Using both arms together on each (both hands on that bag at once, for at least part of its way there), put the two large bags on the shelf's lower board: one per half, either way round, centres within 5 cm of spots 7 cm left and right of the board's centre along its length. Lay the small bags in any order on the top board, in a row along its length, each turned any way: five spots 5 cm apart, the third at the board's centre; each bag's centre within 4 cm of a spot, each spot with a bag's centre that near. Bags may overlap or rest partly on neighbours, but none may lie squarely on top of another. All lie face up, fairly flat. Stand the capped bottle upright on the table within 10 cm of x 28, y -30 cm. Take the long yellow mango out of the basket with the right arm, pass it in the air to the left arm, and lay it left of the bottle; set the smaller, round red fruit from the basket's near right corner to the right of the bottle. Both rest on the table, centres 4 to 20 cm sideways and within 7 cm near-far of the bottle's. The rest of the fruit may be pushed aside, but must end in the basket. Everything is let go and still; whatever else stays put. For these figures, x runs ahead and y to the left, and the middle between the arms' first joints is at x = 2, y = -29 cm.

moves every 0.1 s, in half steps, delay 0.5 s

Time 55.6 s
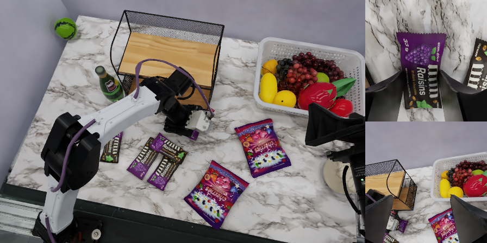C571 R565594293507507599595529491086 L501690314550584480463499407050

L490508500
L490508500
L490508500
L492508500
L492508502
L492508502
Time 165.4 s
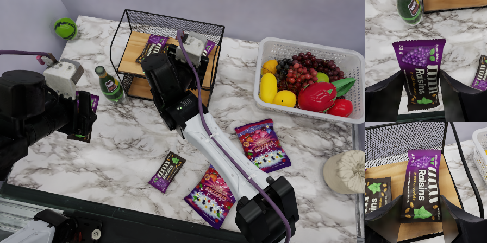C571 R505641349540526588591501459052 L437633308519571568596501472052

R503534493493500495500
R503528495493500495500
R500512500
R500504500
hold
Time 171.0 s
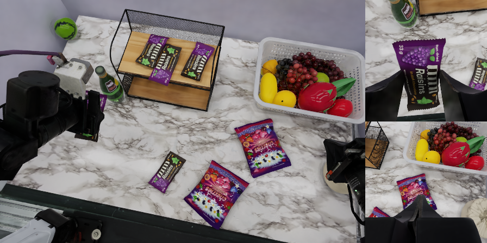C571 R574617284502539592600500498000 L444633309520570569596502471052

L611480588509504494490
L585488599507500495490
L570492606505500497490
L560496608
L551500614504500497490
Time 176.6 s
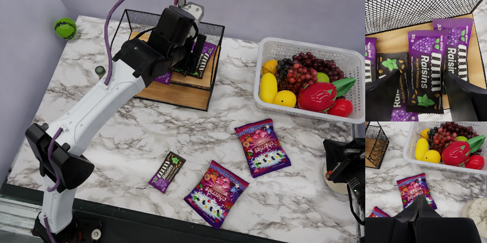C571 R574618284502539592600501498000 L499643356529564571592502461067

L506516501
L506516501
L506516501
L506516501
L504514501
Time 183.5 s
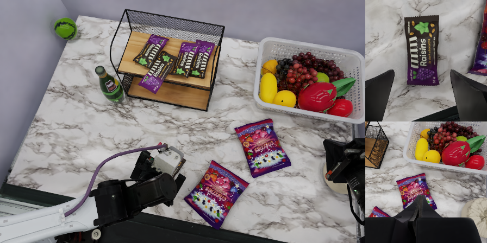C571 R574618284502539592600501498000 L483679275533577554584501446085

L497522495501506496500
L492522491500506498500
L490520492
L488520490499506504500
L486520489497506505460
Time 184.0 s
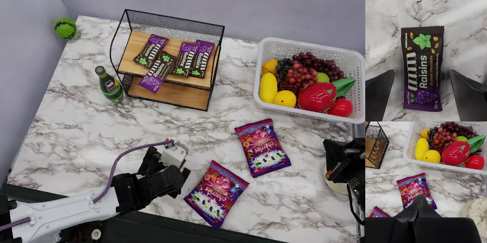C571 R574618284502539592600501498000 L485689279532577555585502448085

L486520489497506505460
L486520489495504507460
L485520487493506507466
L485520487493506507467
L485520487493506507467
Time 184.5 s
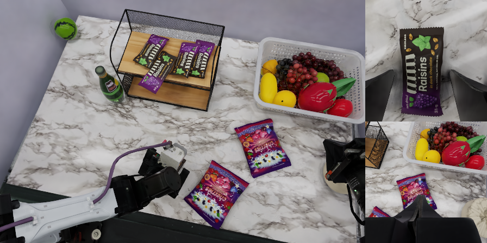C571 R574618284502539592600501498000 L486690279535575557585500448079

L485520487493504507490
L485520487493504507490
L479508486492504512490
L474496483491504516490
L479478486491504516490
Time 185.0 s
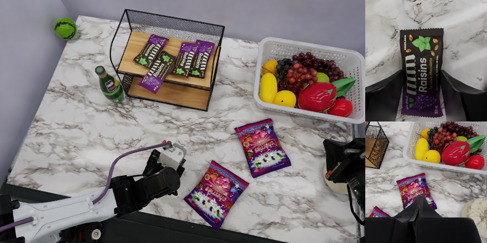C571 R574618284502539592600501498000 L486690279536574557585500447054

L486458491492504512490
L502444498497504505490
L520428506501502496490
L529432513504502489490
L531440514506502487490
L527452513506502487490
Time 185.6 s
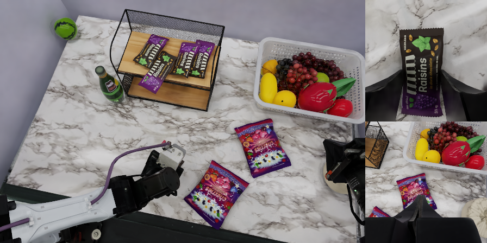C571 R574618284502539592600501498000 L484689278533577555585502447054

L525458511506502489490
L527456513506502487490
L529456515507500486490
L529458515507500486490
L521470512506500491490
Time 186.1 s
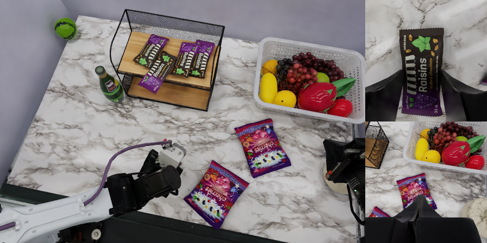C571 R574618284502539592600501498000 L482686277530580552584504446054

L509488506
L503498504
hold
hold
hold
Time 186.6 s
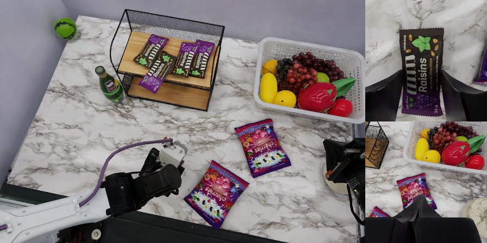C571 R574618284502539592600501498000 L485681278533578553584502445054

hold
hold
hold
hold
hold
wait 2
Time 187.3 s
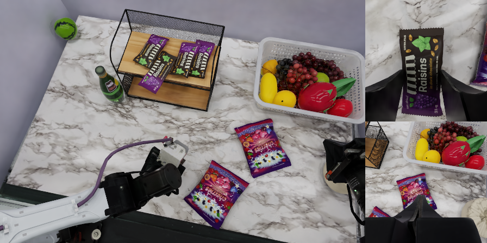C571 R574618284502539592600501498000 L485680278534577554584501445054

L469484508501498514490
L440464518504496530490
L426422537511492533490
L418386551514488532490
L416362559518486529490
L414358558518486531490
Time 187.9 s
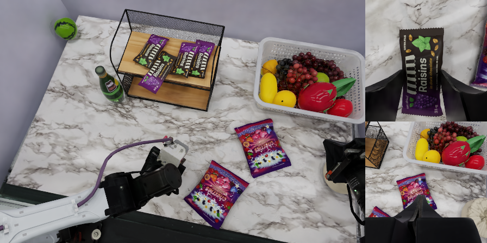C571 R574618284502539592600501498000 L486680279534576555584502446054

L411366556517486535490
L410374552516488538490
L422374558515490534490
L436376566514490528490
L451408581511492524490
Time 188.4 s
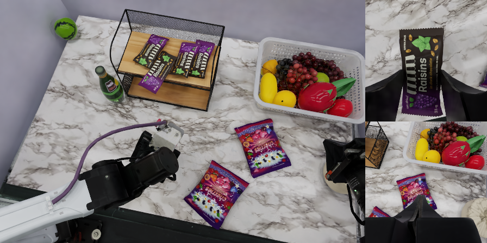C571 R574618284502539592600501498000 L479660288524573564587514452054

L463444591504494522490
L472492597498498523490
L483514599494500520490
L497524598491504514490
L508522602491506508490
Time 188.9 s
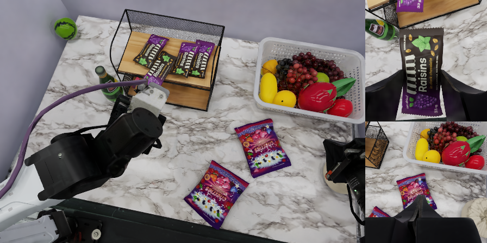C571 R574618284502539592600501498000 L471629303513563576589526463054

L515518605495508503490
L515518605494508501490
L517520607496508499490
L517520607497506496490
L515524595497506496490
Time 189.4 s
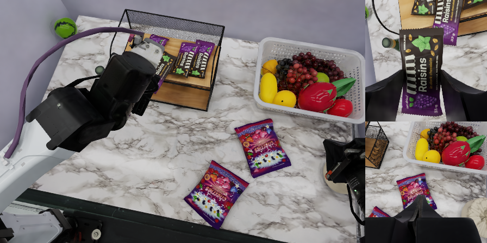C571 R574618284502539592600501498000 L466624323502563578588535469054

L514528581498506498490
L512532569498506498490
L509534564498506498490
L506536562497504496490
L504536560
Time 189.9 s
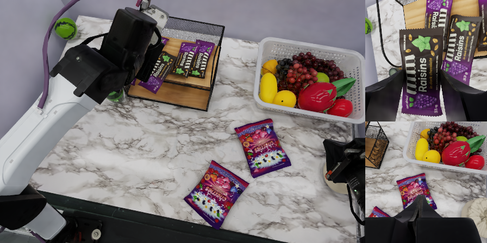C571 R574618284502539592600501498000 L467627345501563577588536470054

L504528542
L507520523497504496490
L508510509497504496490
L509504506499504496490
L509506506
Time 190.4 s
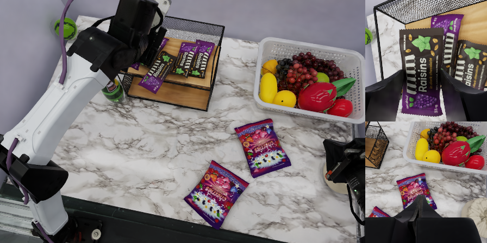C571 R574618284502539592600501498000 L467631358500563577588536470054

L509512504496504499490
L507512505
L504510501
L500508498
L495502497
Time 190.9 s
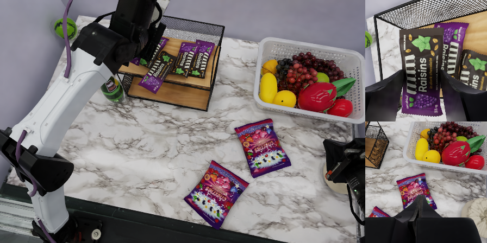C571 R574618284502539592600501498000 L467633361501563577588536470054

L495502497
L495502497
L495502497
L497500496
hold
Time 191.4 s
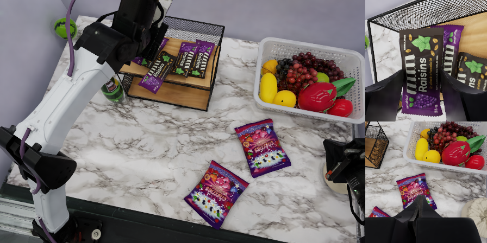C571 R574618284502539592600501498000 L469634362503564577588535468054

hold
hold
hold
hold
L498506511504500497490
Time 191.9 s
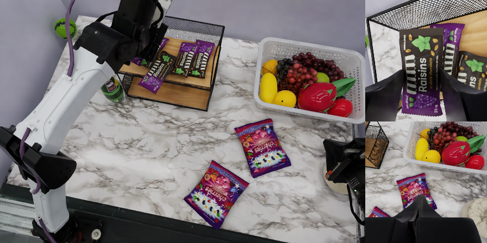C571 R574618284502539592600501498000 L468635362503565576588535468054

L496514521505502497490
L493526524505500497490
L490534522
L494534511502500498490
L498530502
L504514499
L504508497
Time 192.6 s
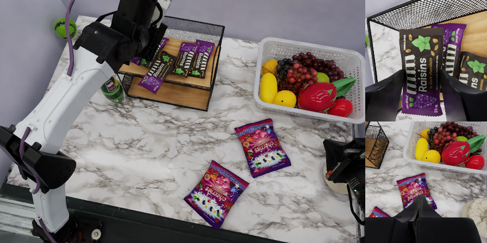C571 R574618284502539592600501498000 L467636363502565576588535468054

L503506495500502498514
L503508495498502498513
L503508493498502498512
L507512493
L509512492
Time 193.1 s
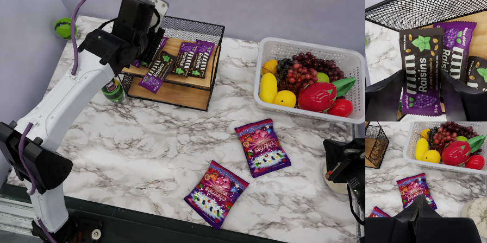C571 R574618284502539592600501498000 L466642365501564577588535469054

L508512490
L507510493
L505510493
L503510493
L500498482492502502500
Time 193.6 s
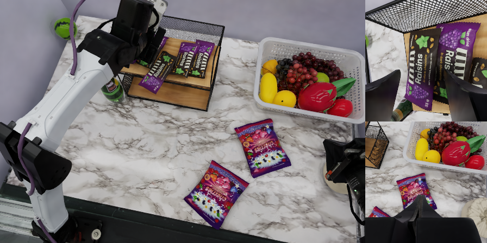C571 R574618284502539592600501498000 L465641366500563578588536470066

L497488472487500507500
L501462475491500504500
L507438482496498501500
L513432481506496499500
L514438469510494498500
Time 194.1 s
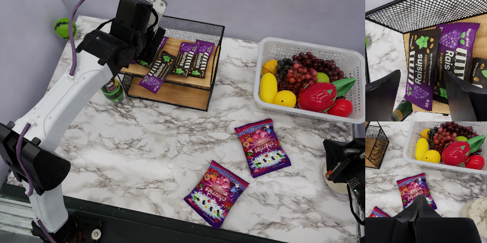C571 R574618284502539592600501498000 L465641366501563578588535470066

L515454444507494496500
L512444428509494494500
L506430415513492483460
L505418411519492474460
L499434402517492464460
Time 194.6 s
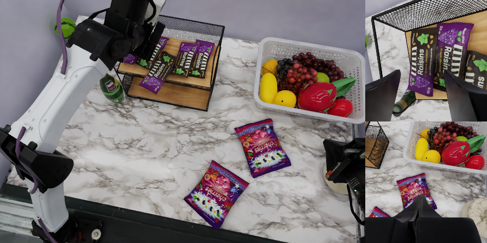C571 R574618284502539592600501498000 L466634362504566575588533466066

L503448400516494456473
L509458402517496452477
L514460407519496449492
L520472425519498453500
L521486441520500457500
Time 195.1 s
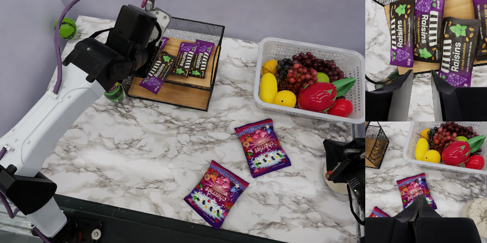C571 R574618284502539592600501498000 L469635345508570571589527463025

L520512480518498468500
L521534512516496478500
L519542533514494487500
L514546538511492494500
L509522537511492494500
